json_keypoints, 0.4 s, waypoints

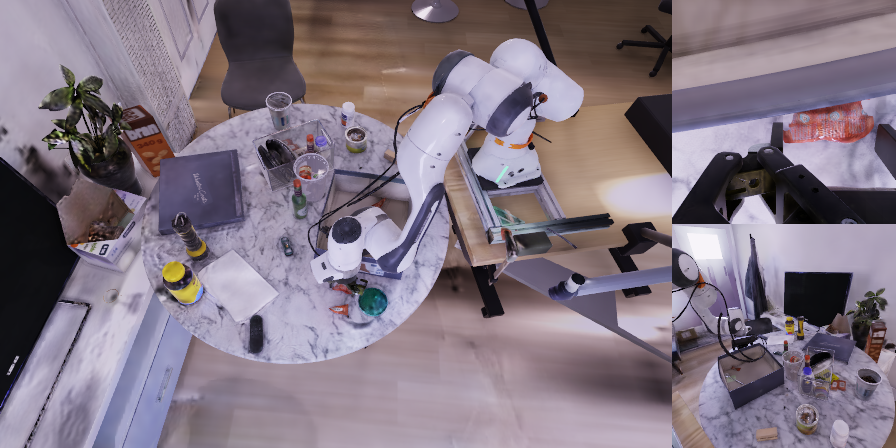R 553 337 13, 1 0 -100, -86 51 -1, 68. Camera 639 800 1136, -7 -53 -85, -99 13 0
{"arm": {"points": [552.5, 336.6, 133.4, 591.2, 314.3, 13.6, 515.8, 359.2, 13.1]}}

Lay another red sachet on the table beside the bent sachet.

{"arm": {"points": [552.1, 335.4, 155.9, 590.9, 313.0, 36.0, 514.7, 358.3, 35.7]}}
